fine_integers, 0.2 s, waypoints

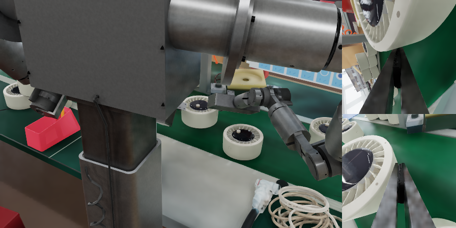R 634 -39 102, 60 54 -59, 52 -82 -23, 0. L 570 111 98, 77 5 -63, -63 -2 -77, 0. Base. Camera -674 -452 887, 78 37 -51, 43 -90 0
63397,-3941,10157,-23974,-5424,-10964,0,56989,11085,9811,-17184,16430,-7601,0,0,0,0

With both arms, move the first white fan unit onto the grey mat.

63390,-3929,10163,-23971,-5422,-10963,0,56989,11066,9815,-17183,16432,-7606,0,-982,89,-67
